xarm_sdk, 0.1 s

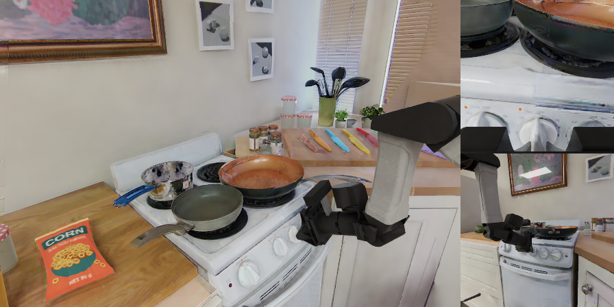R 493 -109 -49, 92 2 -38, 6 -99 10, 17. Camera 150 441 438, 71 -62 -34, -68 -73 -7
arm.set_servo_cartesian([492.6, -108.8, -48.9, 165.9, -66.7, 16.3])
arm.set_gripper_position(195)

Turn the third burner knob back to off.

arm.set_servo_cartesian([491.7, -108.2, -43.5, 196.1, -65.6, -16.5])
arm.set_gripper_position(0)
